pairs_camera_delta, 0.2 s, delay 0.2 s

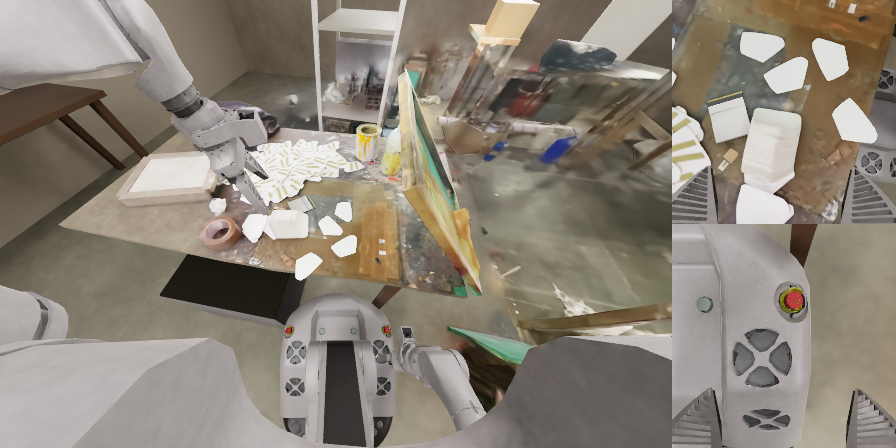R 241 543 771, -2 54 84, 100 1 1, 119. L -198 -85 524, 21 47 85, 21 83 -51, 119. Base. Head 0 55. Camera 609, 1 -57 -82

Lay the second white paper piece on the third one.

R: position x=+0 y=+0 z=+0 rotation rx=-0.1 ry=+0.1 rz=+0.0 | L: position x=+39 y=+1 z=+37 rotation rx=-0.2 ry=+5.3 rz=+7.9 | base forward=+0 left=+0 turn_left=+0.0 | head pan=+0.0 tilt=-0.1
